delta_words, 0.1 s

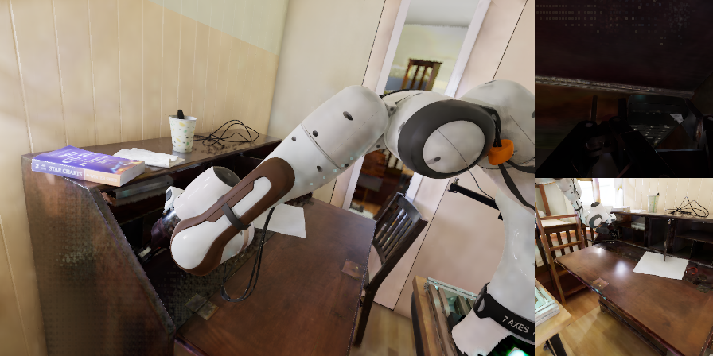R -245 462 546, -57 81 15, -26 -1 -97, 52. Camera 505, 6 33 94, 99 -17 0

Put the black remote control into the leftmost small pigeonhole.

R left 27 down 20 away 17 cw 2 close 39
